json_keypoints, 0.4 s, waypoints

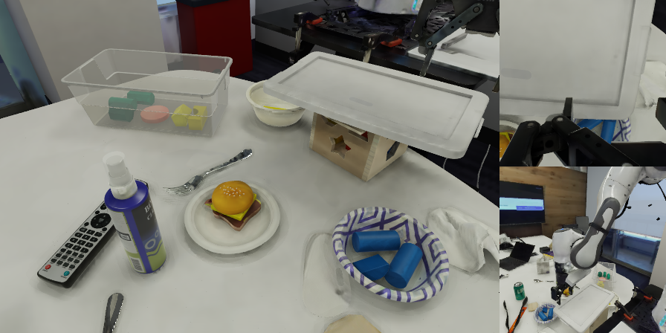R 376 310 219, -2 -1 -100, -23 97 -1, 81. Camera 844 420 405, -51 -57 -65, -74 67 0
{"arm": {"points": [378.1, 311.3, 339.0, 387.7, 260.7, 219.4, 364.2, 359.2, 218.7]}}

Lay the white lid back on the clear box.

{"arm": {"points": [326.3, 335.3, 358.9, 334.8, 285.0, 239.2, 317.7, 384.3, 238.6]}}
